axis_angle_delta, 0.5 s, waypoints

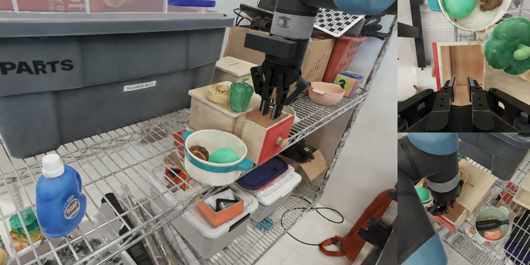R 633 -104 114, -1 0 -100, 100 5 -1, 19. Camera 360 371 346, 62 -60 -51, -65 -75 9

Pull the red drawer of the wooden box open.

position: 0.0 0.1 -0.6; rotation: -0.44 -0.81 0.39 0.1; gripper: 1.9
